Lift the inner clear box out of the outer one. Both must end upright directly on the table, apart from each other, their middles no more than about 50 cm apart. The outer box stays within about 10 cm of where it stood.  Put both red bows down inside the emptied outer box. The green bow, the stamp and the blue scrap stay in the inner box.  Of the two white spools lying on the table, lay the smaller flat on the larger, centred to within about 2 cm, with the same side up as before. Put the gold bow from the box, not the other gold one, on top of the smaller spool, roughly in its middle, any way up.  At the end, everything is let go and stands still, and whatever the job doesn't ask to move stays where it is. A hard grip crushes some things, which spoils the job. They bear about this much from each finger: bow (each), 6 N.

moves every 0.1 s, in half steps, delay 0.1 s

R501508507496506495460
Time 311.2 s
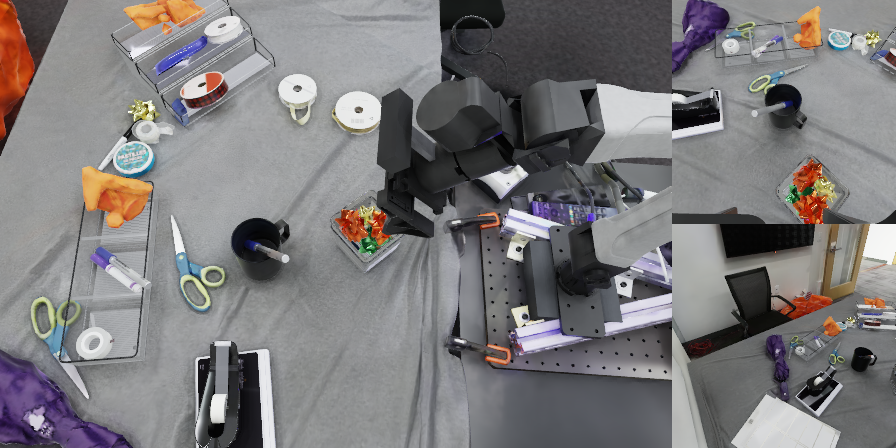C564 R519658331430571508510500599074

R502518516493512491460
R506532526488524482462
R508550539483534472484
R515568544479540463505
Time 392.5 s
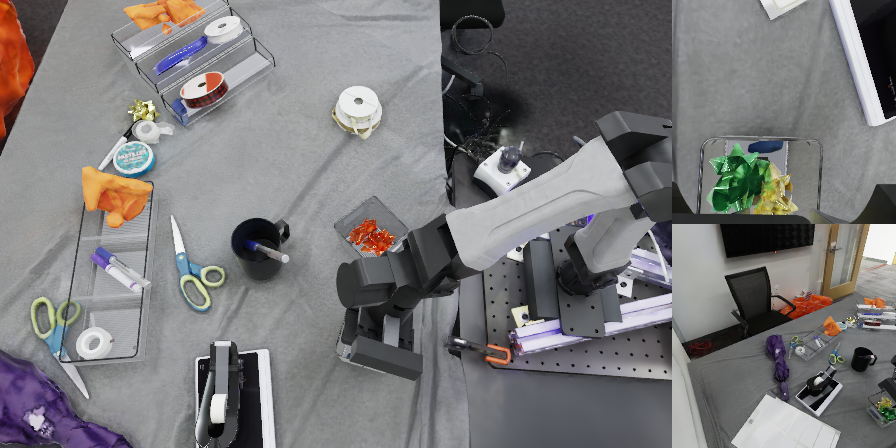C564 R515705307471592474406476523052

R497520500502500493500
R494512499
R494512499
R494512499
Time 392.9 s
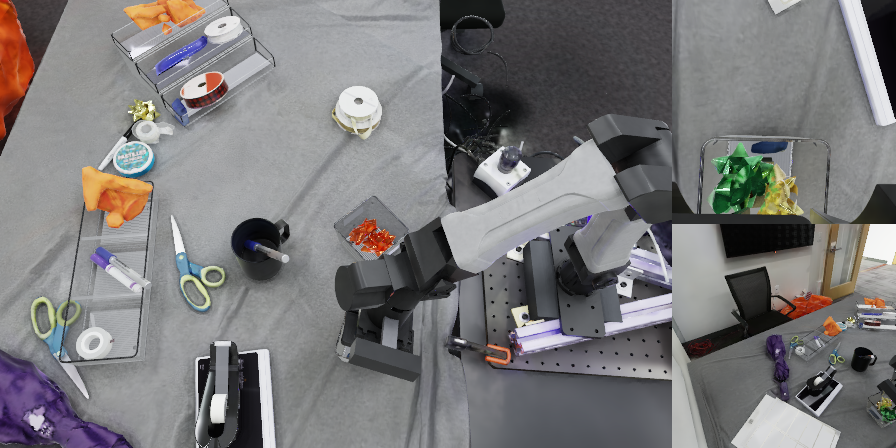C564 R515707307472593475405478523052

R494508499
R497504500
R503504500
R503504500
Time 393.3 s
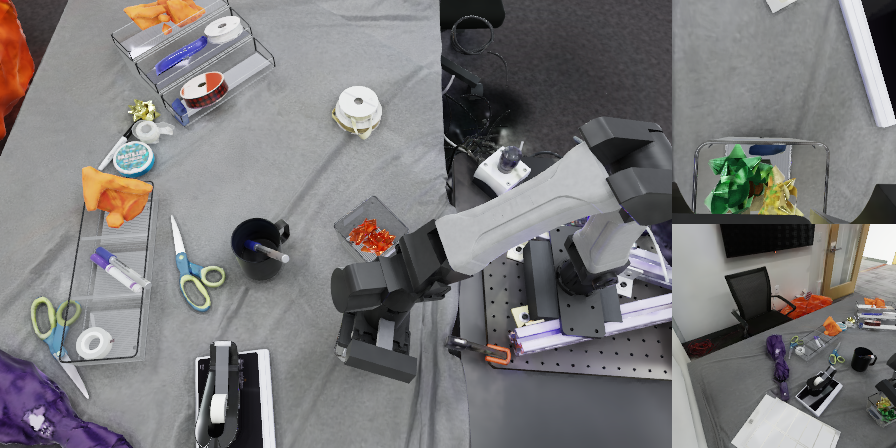C564 R514707307473593475405478523052

R503504500
R503504500
R506504501
R504502499
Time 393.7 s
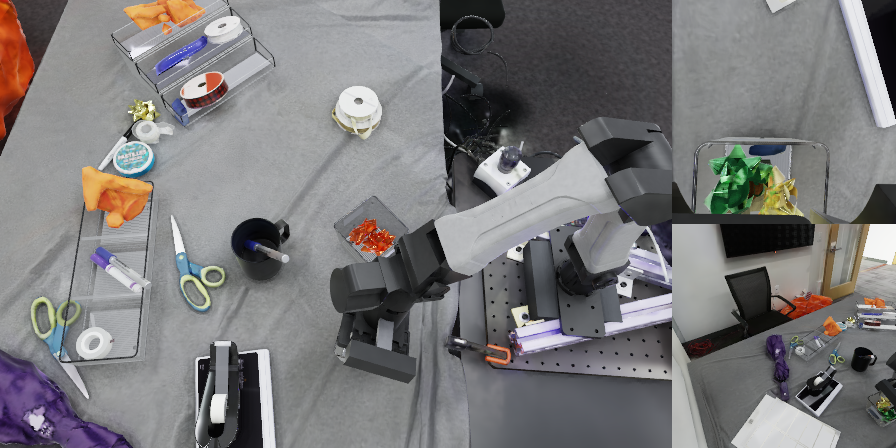C564 R514707307473593475405479523052

R503502500
R503502500
R503502500
R503502500
R503502500
R503502500
R503502500
R503502500
R503502500
R503502500
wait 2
R501504502499500498495
R500506503499502498495
R498506504500502497495
R495502504
R495506504499502498495
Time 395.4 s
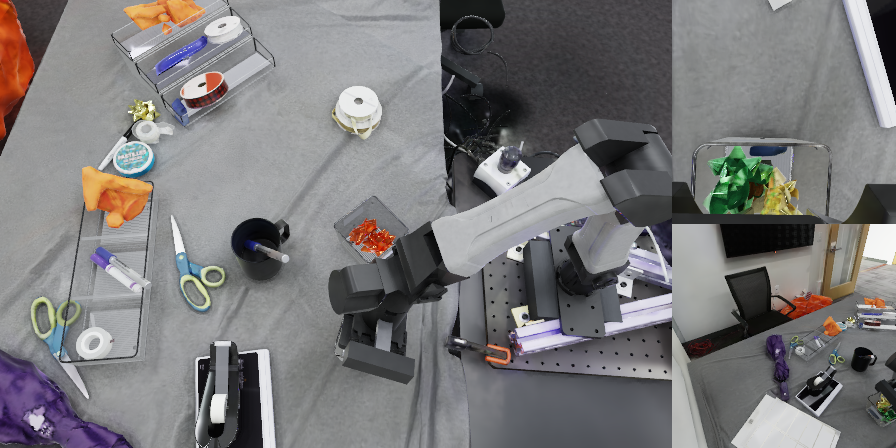C564 R514708307474593475405480523045

R495508507499502498495
R491502505500502500495
R488498504498502501495
R487496503500502503495
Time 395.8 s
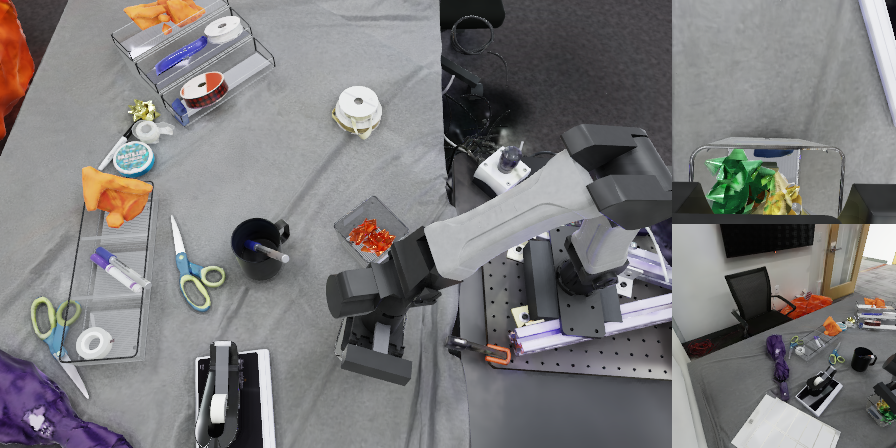C564 R515712307477594476404483522036

R485496504
R488494504
R485490504
R485488504
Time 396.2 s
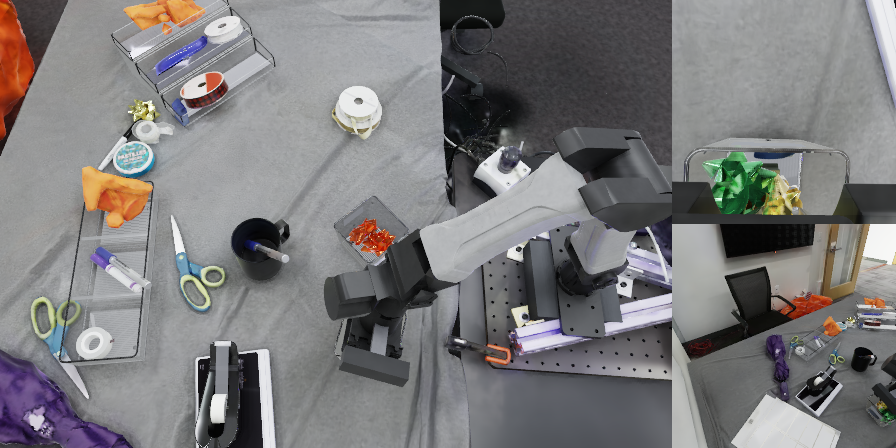C564 R515713307479595476404484522032

R487488503
R487488503
R487488503
R487488503
R487488503
R487488503
R488490502
R488490502
R490490500
R492492499
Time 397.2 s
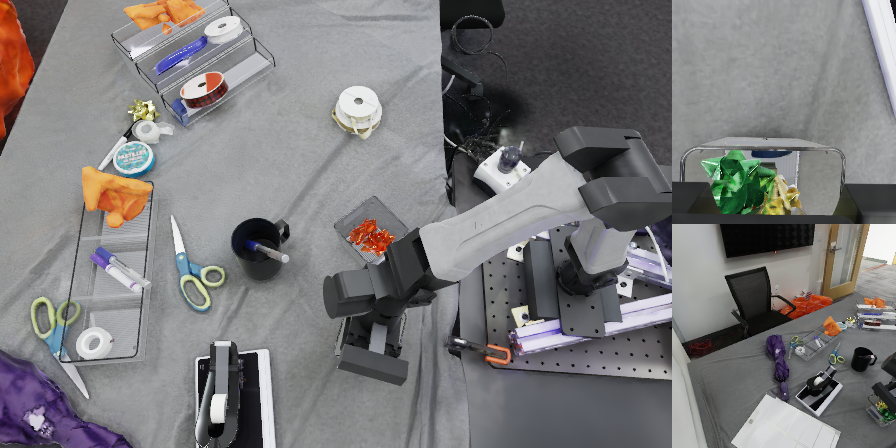C564 R514712307478595476404484523032

R492492499
R493492498
R494494499
R496494498
R497494500
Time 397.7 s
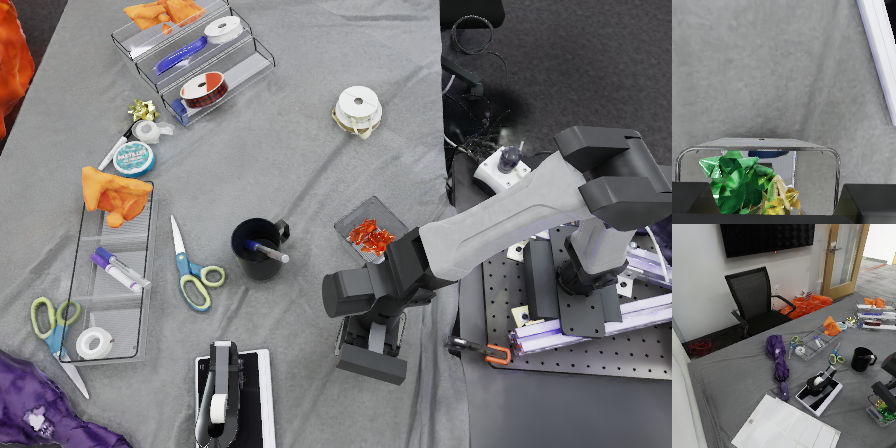C564 R514712307477594476404483523032

R499496498
R500496500
R500496500
hold
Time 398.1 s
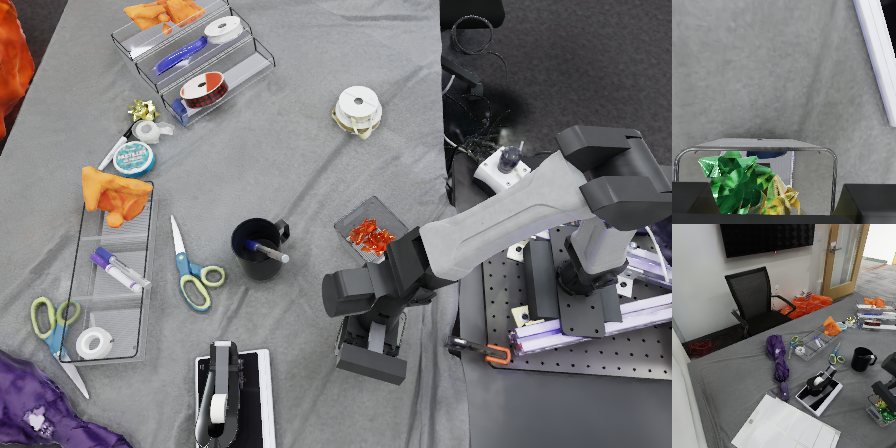C564 R513712307476594476404482523032

hold
hold
hold
R503502500500500497495
R503502500500500497495
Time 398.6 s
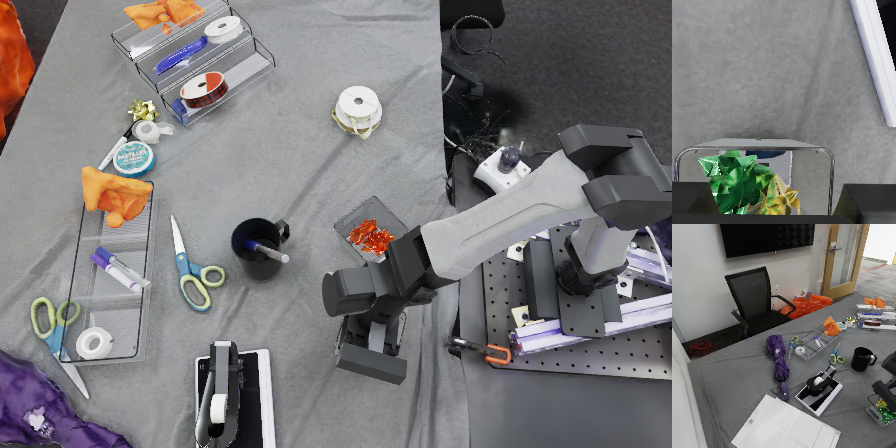C564 R513711307476594476405481523031

R503502500500500497495
R503502500500500497495
R503502500500500497495
R503502500500500497495
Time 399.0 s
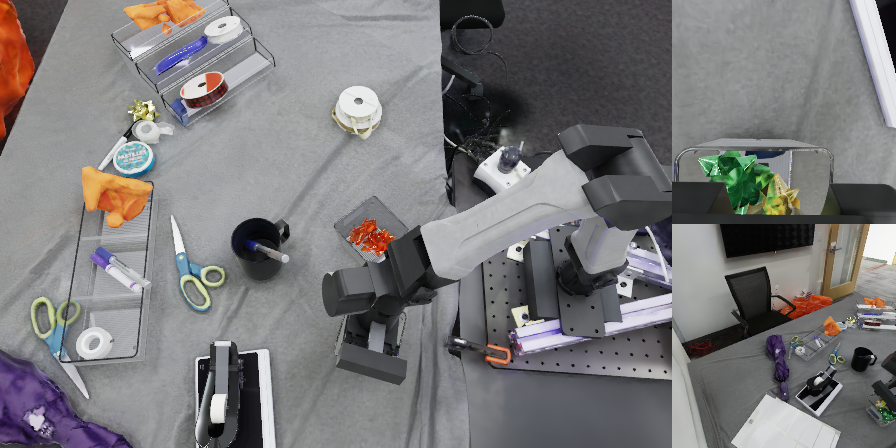C564 R513711307476594476405481523022

R503504500500500497495
R506506501500500497495
R507506502500500497509
R507506502
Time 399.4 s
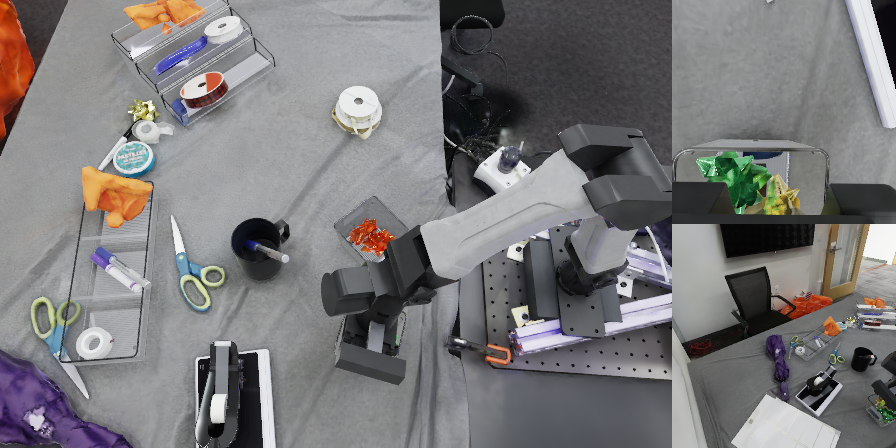C564 R512711307475594476405481523022

R508494501500500500500
R510482500498500504500
R510458500496500511500
R510436500495500517500
R513422500495500522500
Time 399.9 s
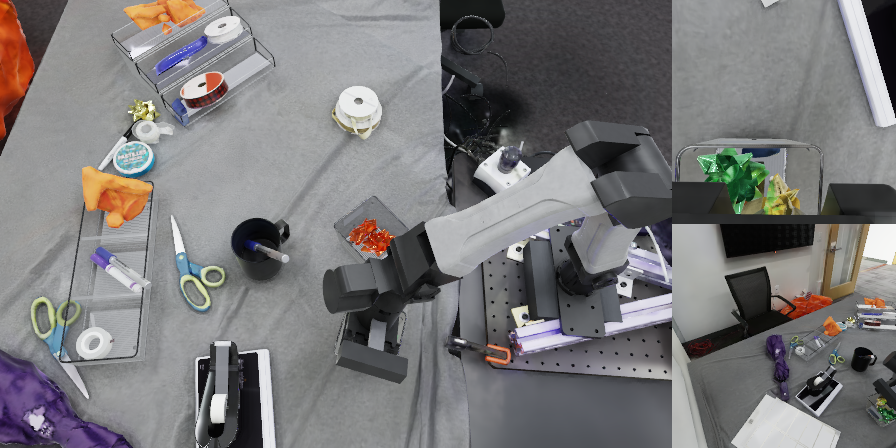C564 R512707307472593475405478523022

R513420500493500523500
R516426500495500522500
R515430503495500522500
R516448530501506517500
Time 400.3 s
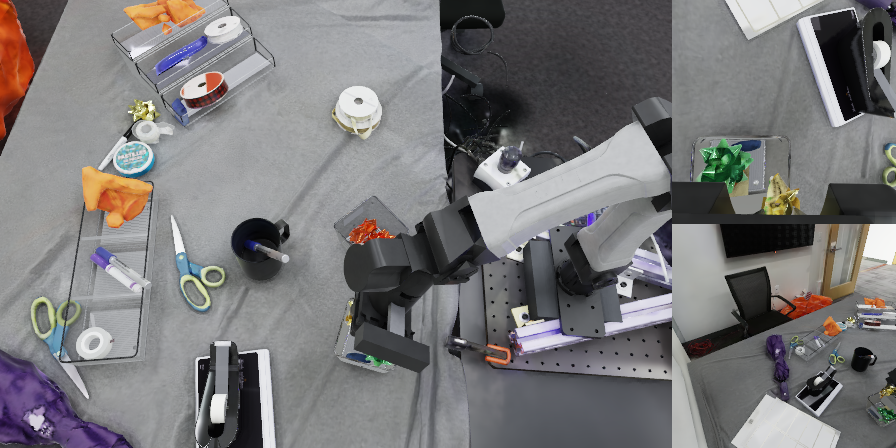C564 R511692307458586472410464524022

R518464558504512512500
R516486559508512507500
R518504570511512501500
R520514576514512499500
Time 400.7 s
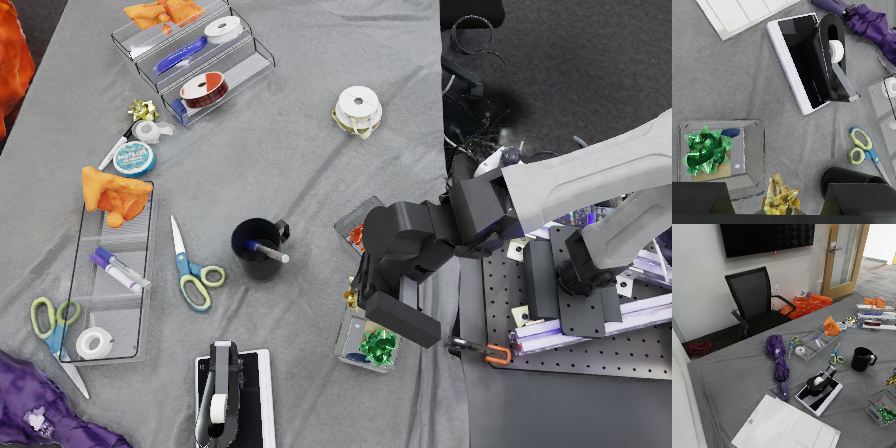C564 R511684314448582474415456530022

R519516592516516498500
R519514569514512499500
R518510568514512499500
R518510570516512500500
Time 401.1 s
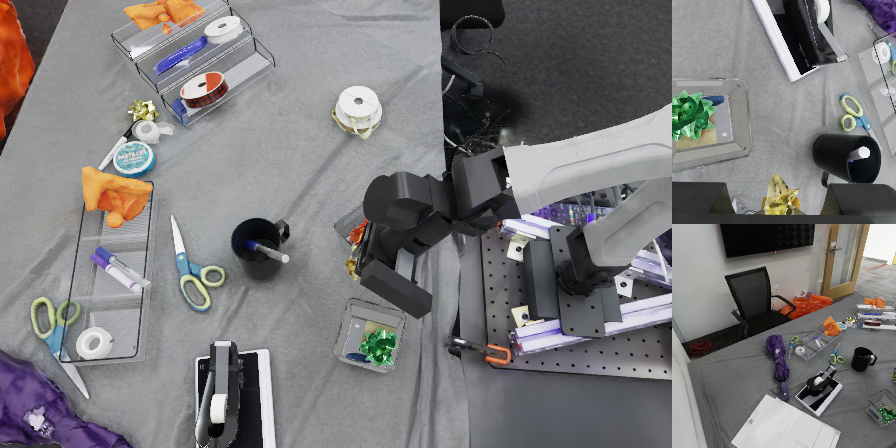C564 R512684326446582483419454535022

R516510587516516500500
R514510568514512499500
R510506567516510500500
R508506571515512503500
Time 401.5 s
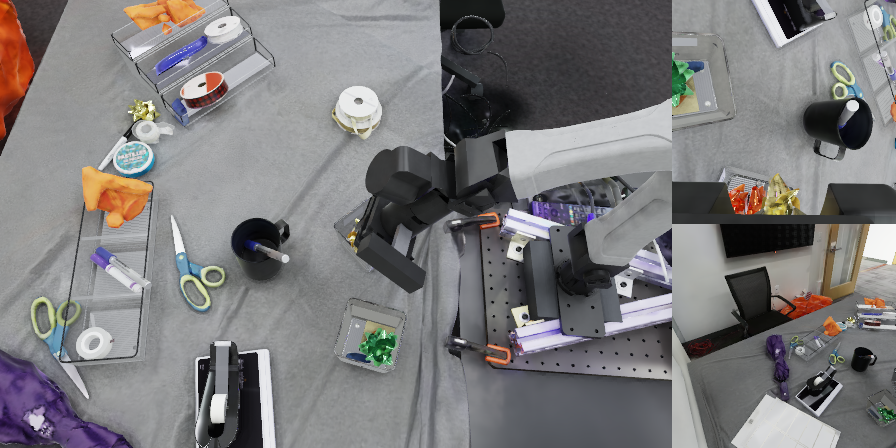C564 R513685337445583492422452540022

R507506586517516502500
R506508569515512503500
R502508567515510503500
R498508571517512505500
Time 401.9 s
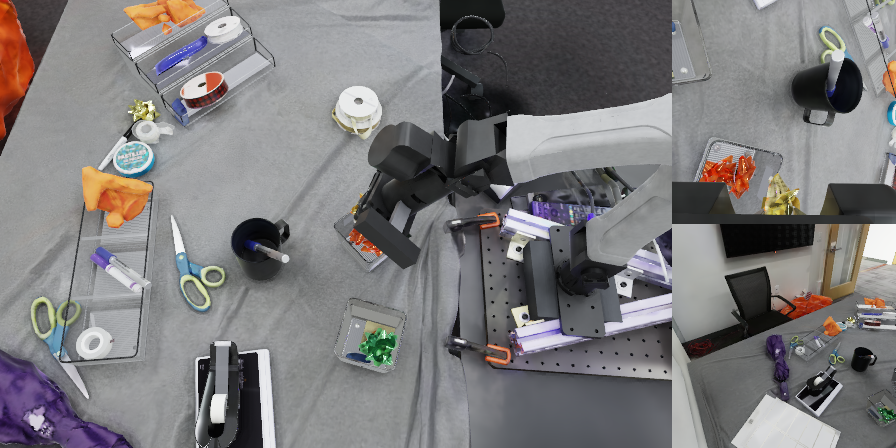C564 R515684349444583501425449543022

R499508588517516505500
R496512569515512503500
R494514569514512502500
R492514573515512503500
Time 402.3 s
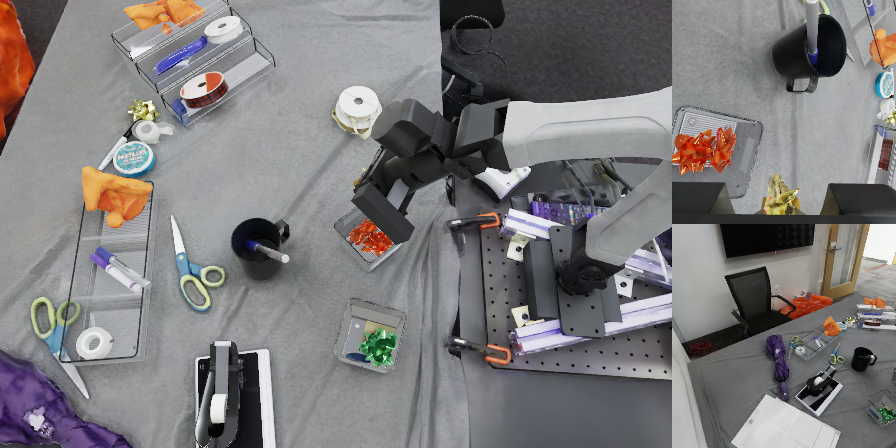C564 R516683360443582511430445546022

R491510589517516505500
R489504573517512505500
R486498572517512505500
R480494577518512506500
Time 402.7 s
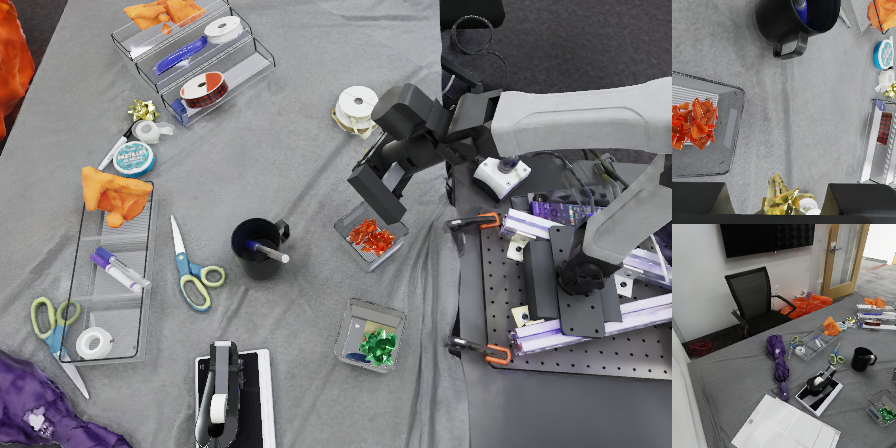C564 R517686371445582519434444549022

R481492595519516508500
R483492578516512508500
R484492576516512508500
R482492581519514508500
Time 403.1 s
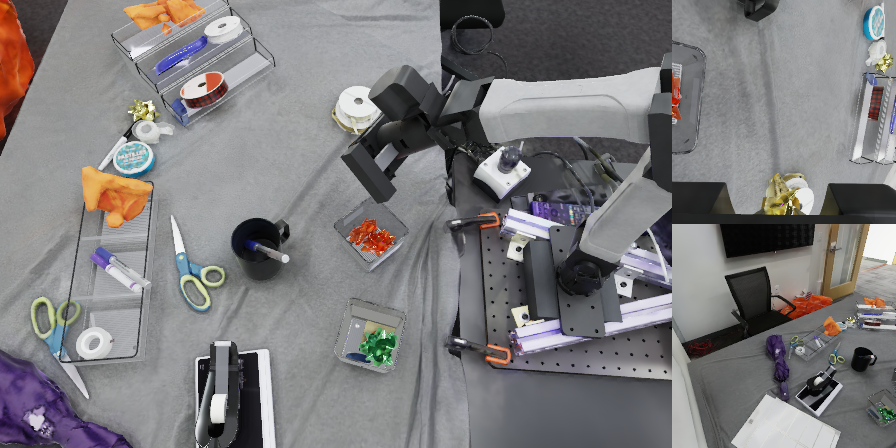C564 R517685382446580528438441552022

R482492596522516508500
R484494576518514506500
R485492578518514506500
R485490584518514506500
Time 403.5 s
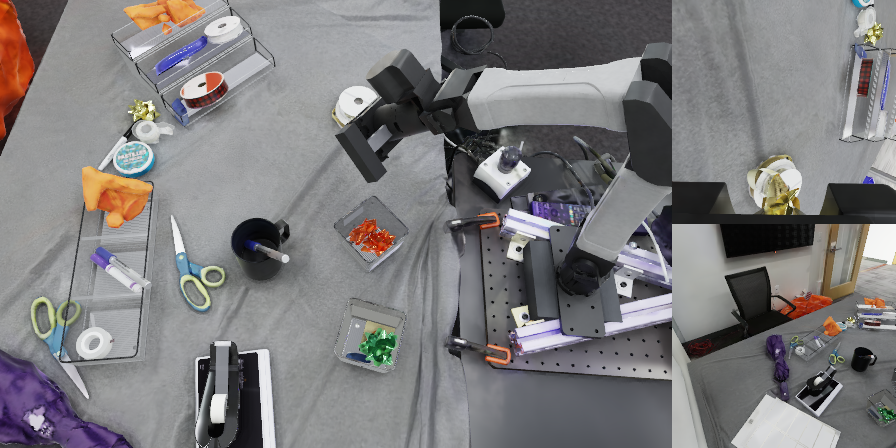C564 R517686393448577536443437553022

R486490598521518507500
R490494577518514506500
R490496577518514506500
R488496581518514506500
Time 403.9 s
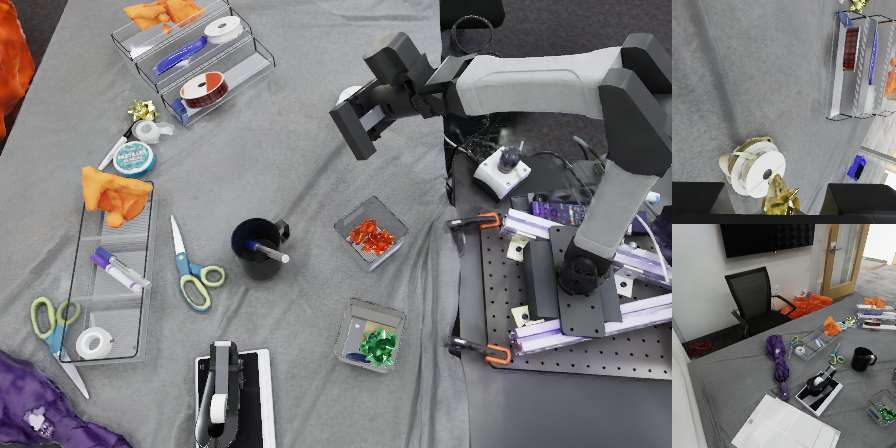C564 R517685405450574545449433553022

R485496591519516505500
R490506590517514505500
R493514577515510503500
R491514553512506503500
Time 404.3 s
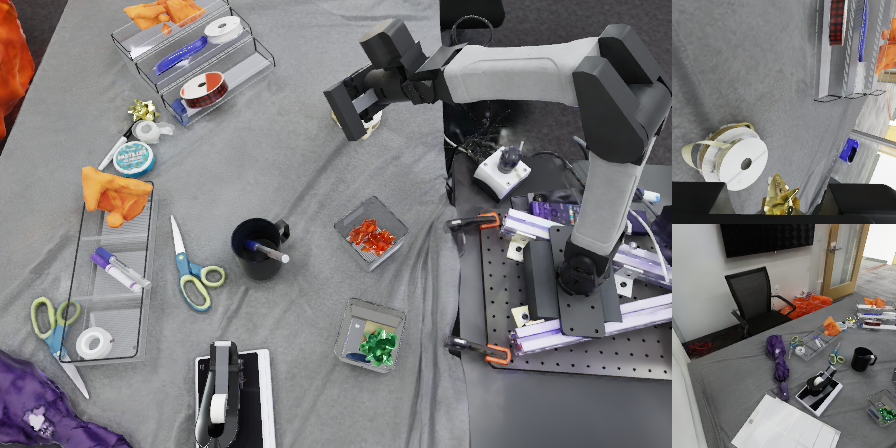C564 R516686417452570553454429553022

R489520544510502503500
R487520538507500502500
R486520540508500504500
R488518533505498503500
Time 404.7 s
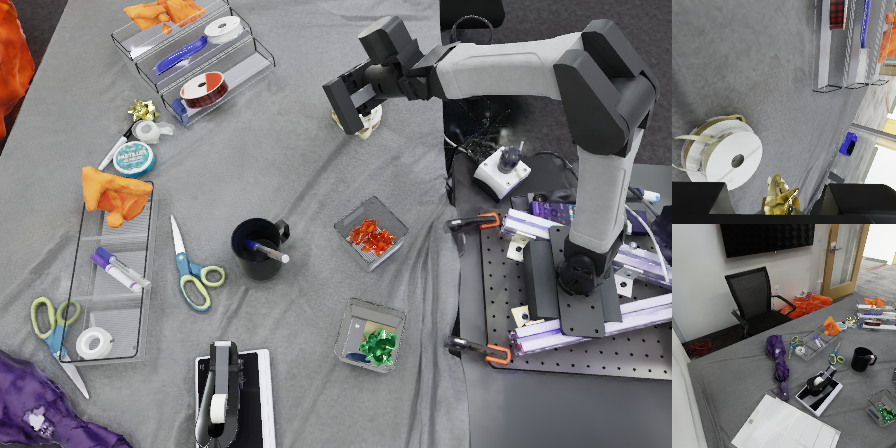C564 R517689422454570555455428553022

R486516527505498503500
R483514524505496503500
R482514522505496503500
R483518521504496505500
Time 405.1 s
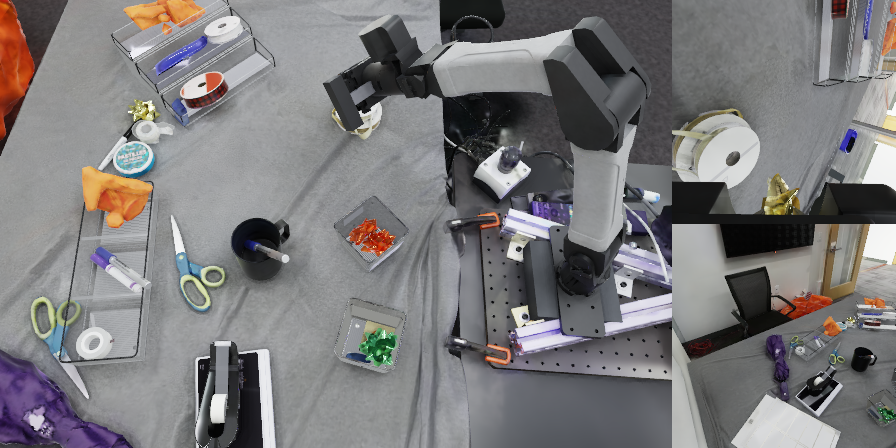C564 R517691426455569557455428553022

R485520522504496505500
R483518521504496505500
R484514515504496505500
R483508511504496505500
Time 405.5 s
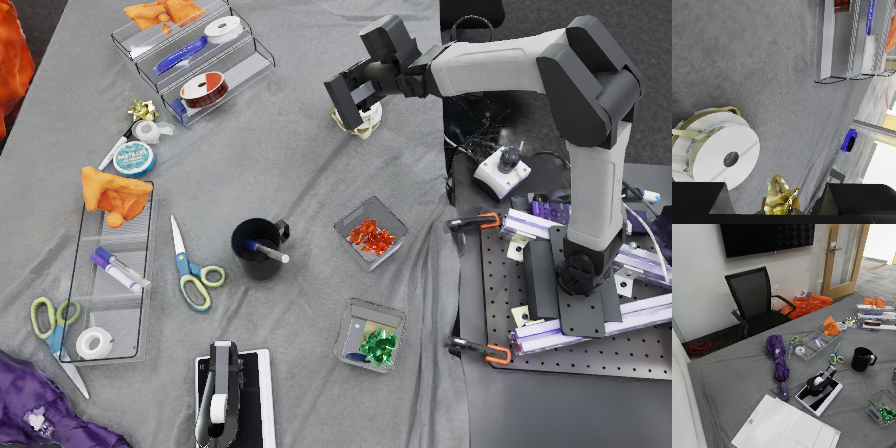C564 R518693428455569557456428553022

R482504509504496505500
R482506507502496503500
R483506508
R487508506
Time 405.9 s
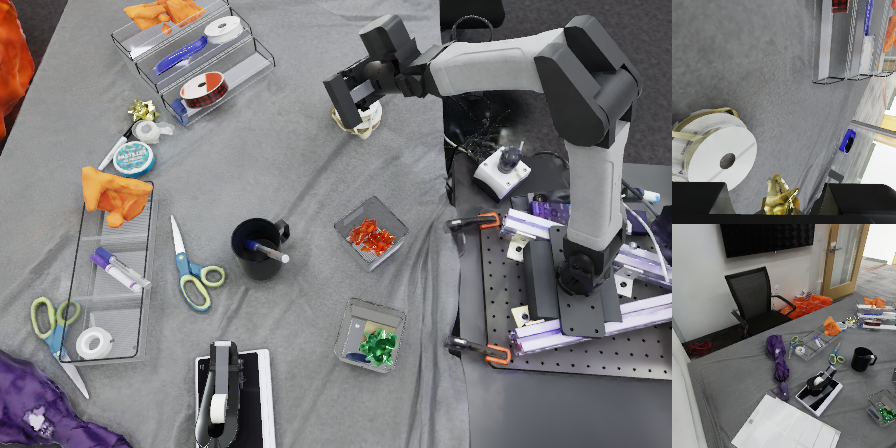C564 R517693429454568557456427552022

R491506502
R496502501
hold
hold
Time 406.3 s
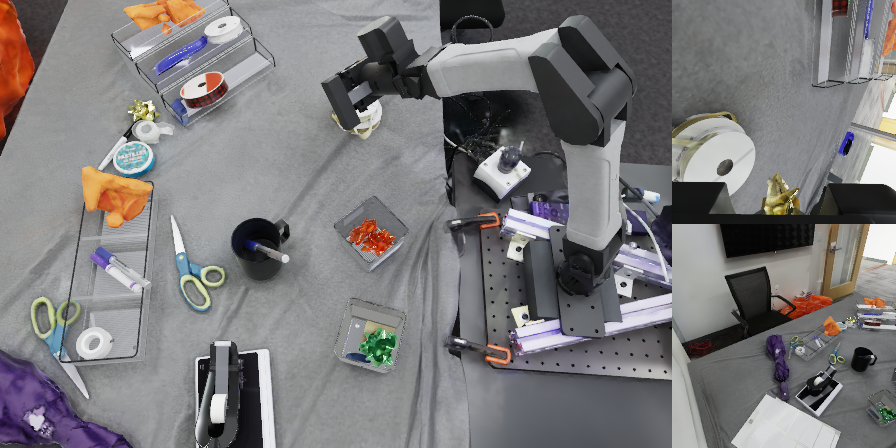C564 R516694429453568557456426551022

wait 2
R500512497
R502522493
R501532492
R506542488
